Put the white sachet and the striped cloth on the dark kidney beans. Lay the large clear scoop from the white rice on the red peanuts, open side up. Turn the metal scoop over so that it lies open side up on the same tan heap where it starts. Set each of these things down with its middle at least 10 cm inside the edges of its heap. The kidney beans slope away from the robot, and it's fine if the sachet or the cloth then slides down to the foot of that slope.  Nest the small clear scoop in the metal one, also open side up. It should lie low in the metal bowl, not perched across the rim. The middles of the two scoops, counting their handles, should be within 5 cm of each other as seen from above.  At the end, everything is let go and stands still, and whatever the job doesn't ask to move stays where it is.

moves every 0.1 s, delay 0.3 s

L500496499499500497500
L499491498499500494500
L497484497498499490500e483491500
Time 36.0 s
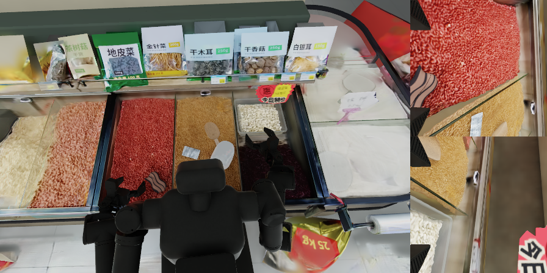C559 R565775428463524590592499538108e573771284 L409782357517558580598498480108e424739226

L496481495497499487500e478488500
L493482492495498487492
L495479493494497484492
L497480495493496485489e478499507
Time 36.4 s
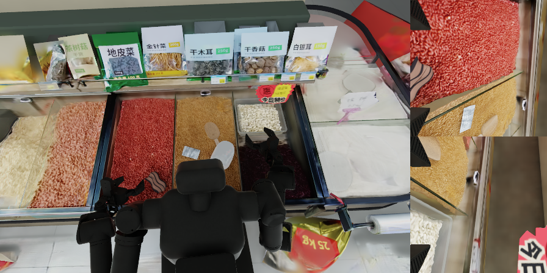C559 R565775428463524590592499538108e573771284 L410778356524556579597487480108e421738226

L496484496492495487492e478495506
L499491495491494490491
L500495497492494493494
L504499498491494494492
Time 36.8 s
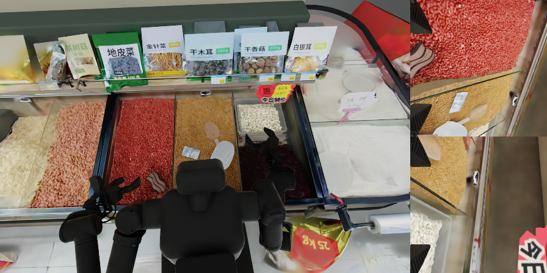C559 R565775428463524590592499538108e573771284 L411770354535556575591462485101e413738228

L506503499490493495494
L509511499488492498492
L512516499486491499494
L518521499485492501492
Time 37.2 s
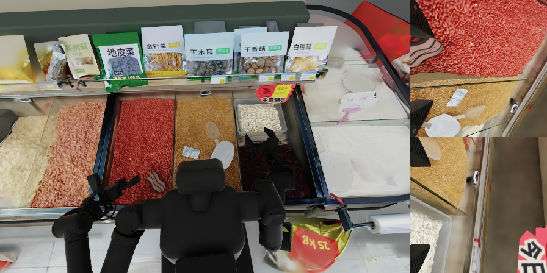C559 R565775428463524590592499538108e573771284 L413768352536561570586448501091e406734230

L519525500484492504494
L523528501485493506491
L523530502485494507494
L524530502486495506491
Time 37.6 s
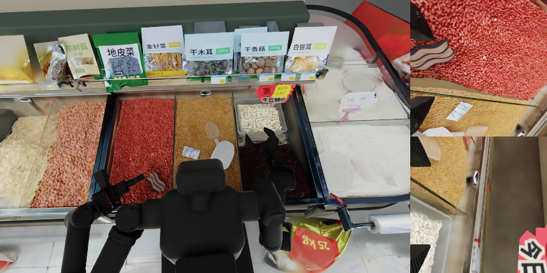C559 R565775428463524590592499538108e573771284 L416774353525575561584452524082e397727232

L523530503487495507494
L521529503488496507492
L521527502490497506494
L516525502492497506495e476509556
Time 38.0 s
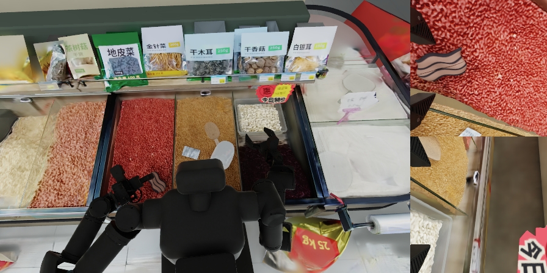C559 R565775428463524590592499538108e573771284 L422785354511587548585467540075e385725242

L514524502492498506500e480505558
L510521503493499505500
L507519503495499505500
L506519504496498505500
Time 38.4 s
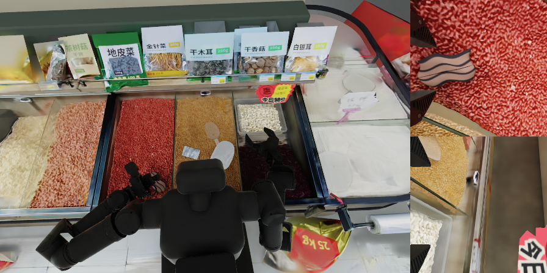C559 R565775428463524590592499538108e573771284 L428797356497594534585485551067e372729266

L508519504496499503500e514533514
L506518505497499502500e509521512
L501516505498499502500
L501509503
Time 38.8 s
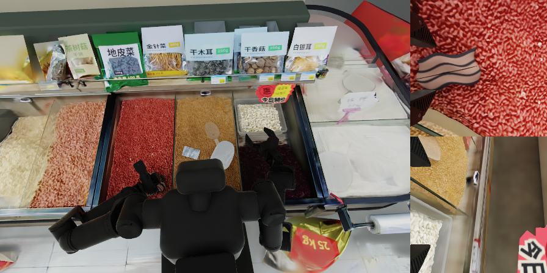C559 R565775428463524590592499538108e573771284 L431805357489596526584495554066e372737279

L500503501
hold
hold
hold
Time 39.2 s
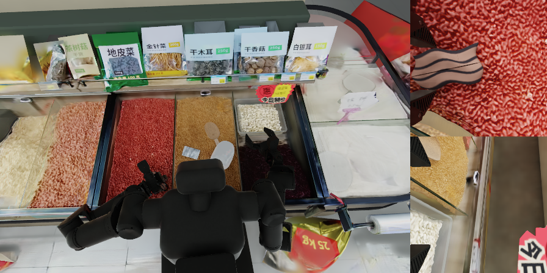C559 R565775428463524590592499538108e573771284 L432810358487596524584498555066e374743282

L498510504500499500500
L496518508499498500500
L496523507
L498523506500498500500
L499520502
L500516500e499499504
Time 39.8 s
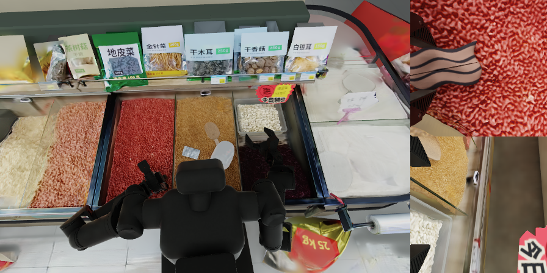C559 R565775428463524590592499538108e573771284 L431813360486596523583498556066e376745282

L499509499499500499460e496495506
L498504498499500500460
L499501500500500500460
L499500500500500500460
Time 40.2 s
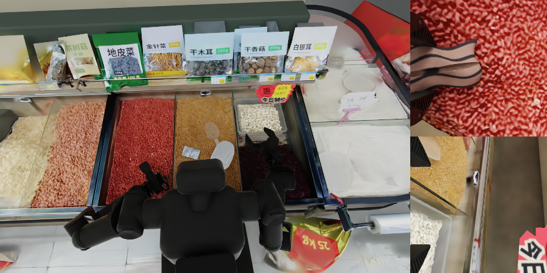C559 R565775428463524590592499538108e573771284 L431821362487596523582497557063e378747283

L500501500500500500466
L499501499500500500466
L499501499500500500466e497497504
L500500499e498497504
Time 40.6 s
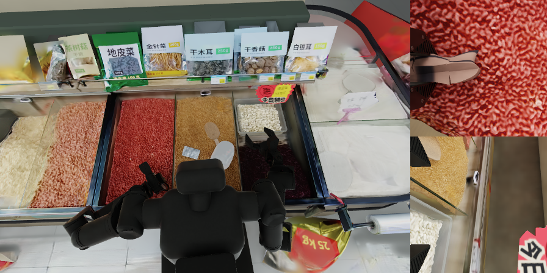C559 R565775428463524590592499538108e573771284 L431822362487596523582498557035e377747284

L500500499
hold
hold
L501493501500501500490
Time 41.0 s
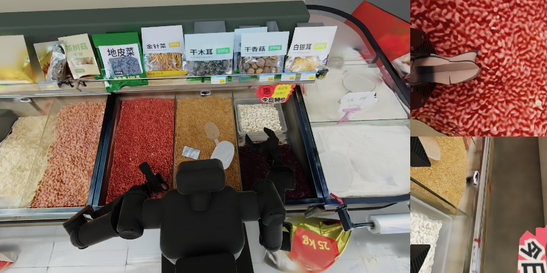C559 R565775428463524590592499538108e573771284 L431822362487596523582497557035e376746284

L501485502501502500490
Re518494496 L504477509504507499490
Re524492495 L506473514506511499490
R499503499 L509471519508516499490
L512472521509519498490
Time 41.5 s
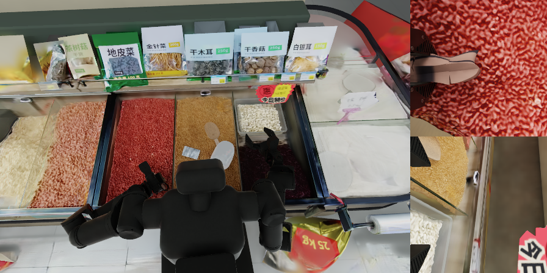C559 R565774428463523590592499538108e573771284 L431819361488596523583497555035e375744285

Re519492497 L514473523510523499490
Re524490497 L516473523511525499490
R499501498 L518474523511526499490
R497500498500499500500 L518476523511526499490
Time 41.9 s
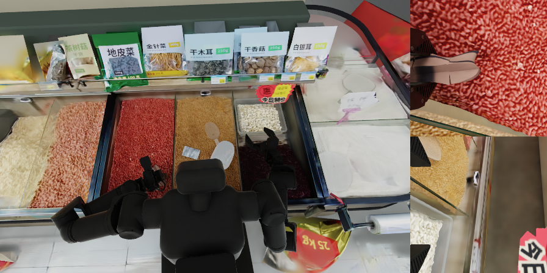C559 R565775428463523590592499538108e578769283 L436809367498594535594491532035e370734289

R492497496500495499500e521490499 L519478523510526499490
R487496494499492498500e527488500 L519479522510526500490
R483496491499490496493 L522479523510526500490
R478494488499488496493 L523480522509525500490
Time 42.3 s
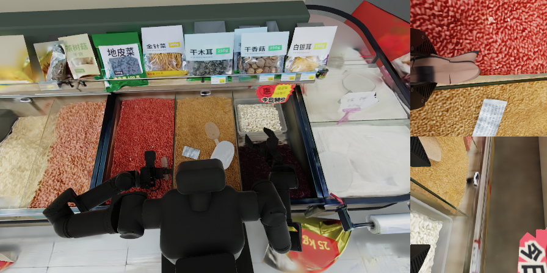C559 R564775428462524590592499539108e582767282 L443801374514589544599486497035e366726292

R473493484498485495488 L525481521509525499490
R471491482498483494491 L525482519509525500490
R470490480498481494488 L526483517507524501490
R470490479498481493491 L528483515507523501490
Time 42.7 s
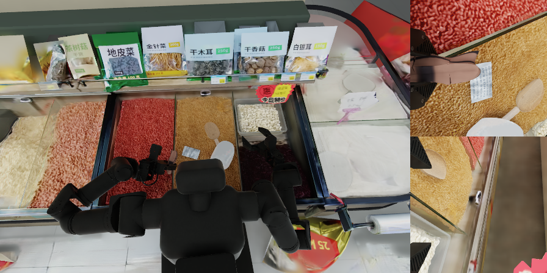C559 R556773423449528581584494555102e591763283 L454794382534582546588489454035e369731299

R470490479498481493488 L528483515507523501490
R469489478499481493492 L529484512506523501490
R469489477499481492489 L530484512506523501490
R468490475498481492492 L532486511506523502490
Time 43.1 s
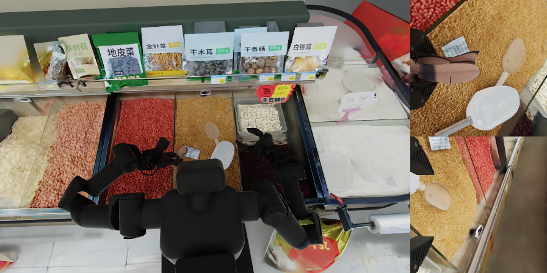C559 R545770416434535566568490573091e600758286 L463789387547579540570495428035e373736308

R470490476498482493490 L535486510506524503490e518497538
R471490476499482493493 L538485509505525503490
R474491479499484494495 L538485508505524504490
R477492481499486494500 L536487509506522505490
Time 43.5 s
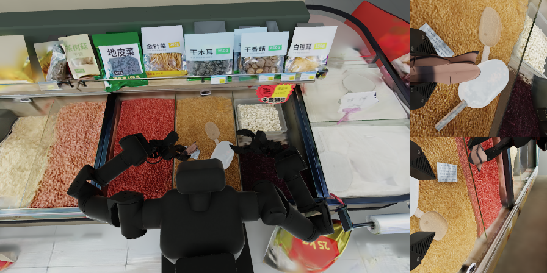C559 R532766405422546543541486590078e610751295 L476783392557577527538504408035e379736323

R481494484499489495500 L532489507504519504490
R483495485499490496500 L527491505503516503490
R487497488499493497500 L519493505503511503490
R491498491499495498500 L514495503502508502490
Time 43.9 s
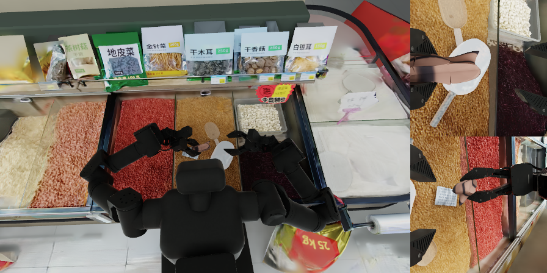C559 R524763398419553527522484596073e615745303 L490778395560579514509511401035e387733337

R494499494499497499500 L507497502501504501490
R497501497 L502498501
R498501498
R498502498
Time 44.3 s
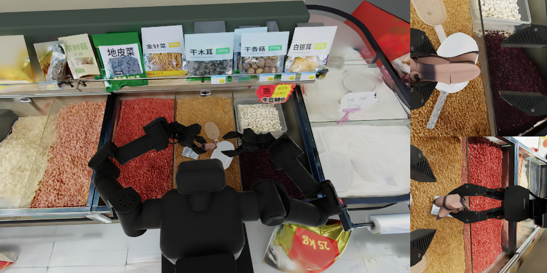C559 R519761393420557518510484598072e617742309 L499776397559581506491514401035e394730346

R498502498
R498502498
R499501499
hold
hold
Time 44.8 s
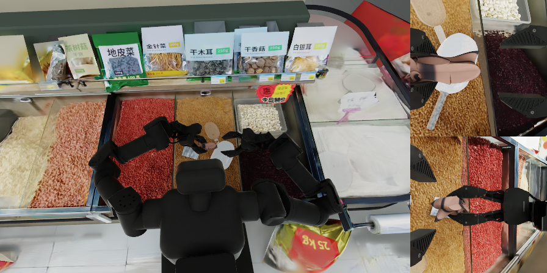C559 R519761393420557517510484598072e618741310 L499776397558581506490515402035e394729346

hold
hold
R496501501500500498500
R492502501499499496500
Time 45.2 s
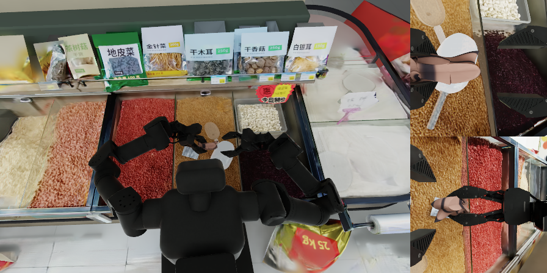C559 R519761393420557517510485598072e618740311 L499775397558581506490515402035e394729346

R488502501499498494500
R486502503500499493500
R485503503500499495500
R485503503500498496500
R487505504500499497500
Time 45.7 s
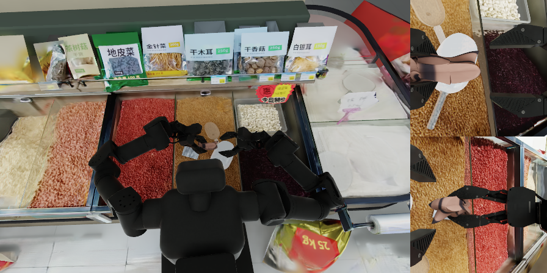C559 R516763393423561515509486599072e618738315 L499775397558581506490515402035e394729346

R487505504501500498500
R488506500
R488507498
R492505496499498500460
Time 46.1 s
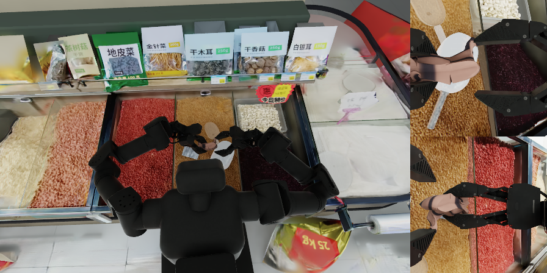C559 R511765395427567515507486599072e616738324 L499776397558581506490515402035e394729346

R495503494498498500460
R495502492498498500460 L501498501
R493503488497497501460 L501497503
R493503488497497501460 L502497503
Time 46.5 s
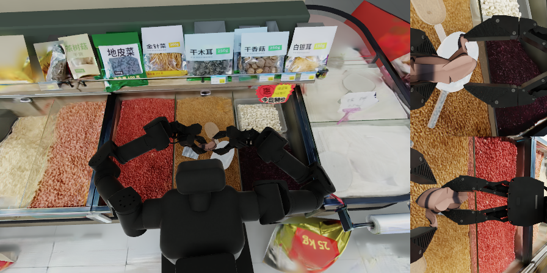C559 R509767397428567517508484598066e614739327 L499776396558581506490514401035e394729346

R493503488497497501467 L505496501
R492502486497497501479 L507494500502502498490
R491502486497496501480 L507493500502502498490
R491502486497496501480 L507493500
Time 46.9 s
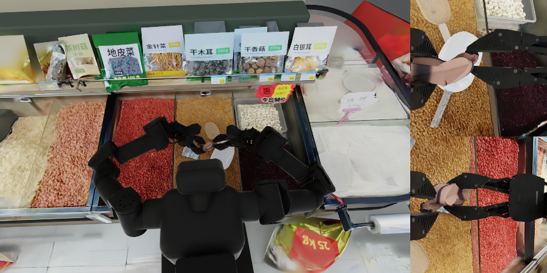C559 R510767399429568518509483598021e614739328 L497777397557582506491513401035e394729346

R491503486497496502480 L506494501
R492503486497497502490 L506494501
R492503486497497501490 L506494501
R492503486497497501490 L506494501
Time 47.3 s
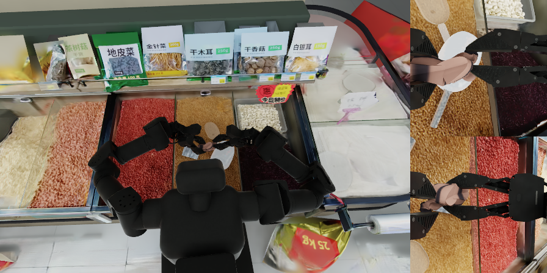C559 R510767399429568518509483598020e614739328 L497777396557582505490513401035e394729346

R492503486497497501490 L506494501
R492503486497497501490 L506494501
R492503487497497501490 L506494501
R492503487497496502490 L506494501
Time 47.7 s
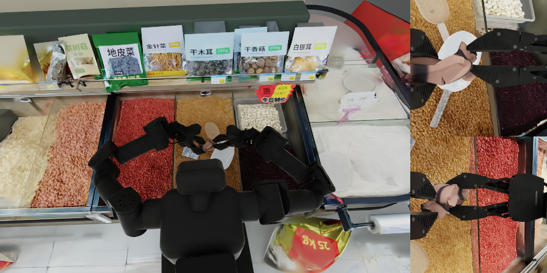C559 R510767399429568518509483598020e614739328 L497777396557582505490513401034e394729346

R496498486497496502514 L506494501
R501495485497497501510 L506494501
R505490485498497501538 L505494502
R509489489499498500532 L504495501
